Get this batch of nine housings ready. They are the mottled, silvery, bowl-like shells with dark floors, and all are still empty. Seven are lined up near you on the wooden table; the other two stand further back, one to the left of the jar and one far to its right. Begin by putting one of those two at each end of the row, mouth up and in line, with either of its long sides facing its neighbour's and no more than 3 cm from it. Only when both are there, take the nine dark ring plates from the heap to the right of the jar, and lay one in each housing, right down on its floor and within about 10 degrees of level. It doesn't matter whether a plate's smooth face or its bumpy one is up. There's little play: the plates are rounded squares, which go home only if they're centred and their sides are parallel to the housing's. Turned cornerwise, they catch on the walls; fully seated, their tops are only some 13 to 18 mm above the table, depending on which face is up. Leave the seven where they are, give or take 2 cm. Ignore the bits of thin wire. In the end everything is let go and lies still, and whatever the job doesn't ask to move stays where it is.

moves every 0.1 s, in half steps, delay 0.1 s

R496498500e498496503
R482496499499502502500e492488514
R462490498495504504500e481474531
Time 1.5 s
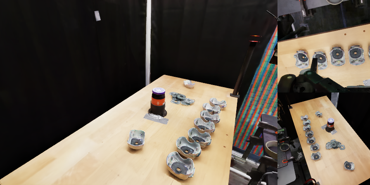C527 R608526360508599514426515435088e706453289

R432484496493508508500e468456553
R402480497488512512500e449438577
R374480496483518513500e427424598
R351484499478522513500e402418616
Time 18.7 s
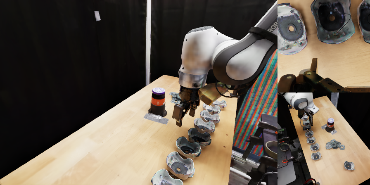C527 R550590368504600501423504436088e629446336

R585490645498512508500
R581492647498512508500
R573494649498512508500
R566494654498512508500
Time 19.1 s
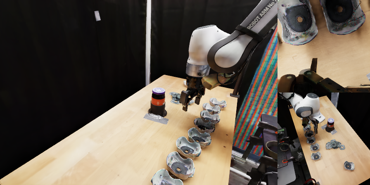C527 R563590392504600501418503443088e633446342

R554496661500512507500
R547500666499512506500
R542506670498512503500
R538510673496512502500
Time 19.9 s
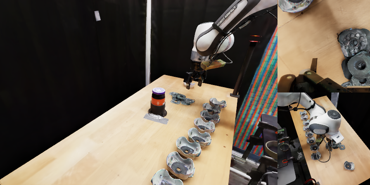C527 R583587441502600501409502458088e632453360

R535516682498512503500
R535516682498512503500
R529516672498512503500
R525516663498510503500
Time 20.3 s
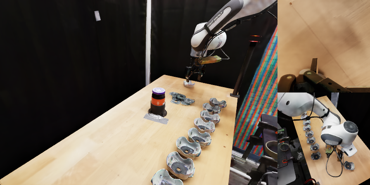C527 R591587467502600501406502466088e631462371

R516516640497508505500
R510516623497504505500
R502516593
R497514571499500506500
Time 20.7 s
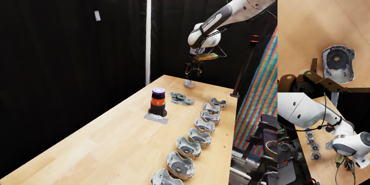C527 R597588486503600500404503472088e631473382

R491512546499498506500
R488510528499498506500
R488508516499498506500
R490506513499498506500
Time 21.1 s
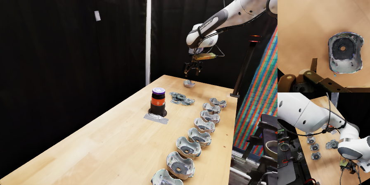C527 R597589492503600500404503473088e631478386

R492504509499498506500
R493504508499498506500
R496504507499498506500
R500504504
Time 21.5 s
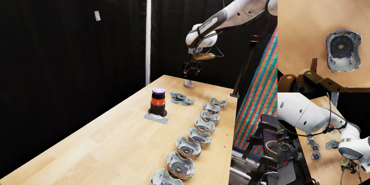C527 R596589492502600500404502473088e630479386

R501504503
hold
hold
R495498497
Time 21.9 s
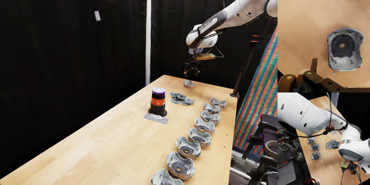C527 R596590493500600500404500472088e631480387

R497498498
hold
hold
hold
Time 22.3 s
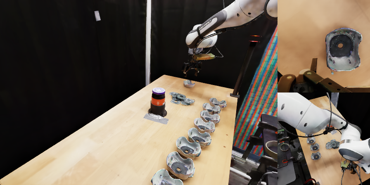C527 R596590493500600500404500472088e631480387

R498516499500496500500
R494534499500492500500
R493562500501490498500
R493586503501490498500
R494586510503492499500
R496576514504496500500
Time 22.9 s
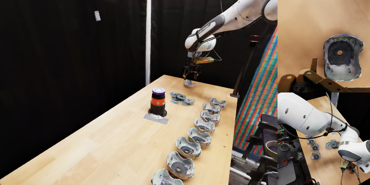C527 R595597491500600497405499468088e630483388

R497556517506498501500
R497538517506498501500
R495520516506498501500
R493508515
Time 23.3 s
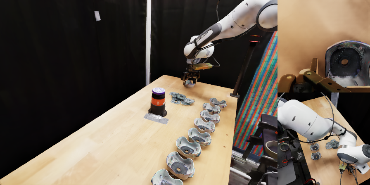C527 R595606491501600497406500467088e629489391

R494502513
R495502511
R497504510
R497504510
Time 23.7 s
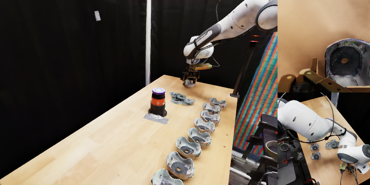C527 R595606492501600498406500467088e629489391

R498504508
R498504503
hold
hold
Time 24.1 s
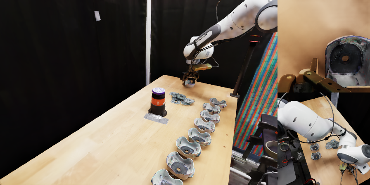C527 R595607493500600500406500466088e629490391

hold
hold
hold
R501498498500500500460
R501498498500500500460
